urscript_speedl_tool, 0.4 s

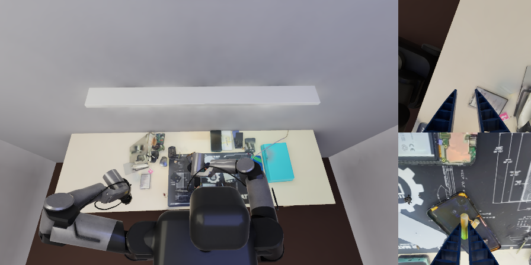R 8 1232 310, 1 98 18, -100 0 1, 8. L -391 1146 131, -15 99 -8, -45 0 89, 26. Camera 1272, 1 91 42, 100 -2 0

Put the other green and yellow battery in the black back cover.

speedl(in_tool([0.005, -0.001, 0.031, 0.00, 0.00, 0.00]), a=5) # right
rq_move(255) # right
speedl(in_tool([0.000, 0.000, 0.000, 0.00, 0.00, 0.00]), a=5) # left
rq_move(188) # left
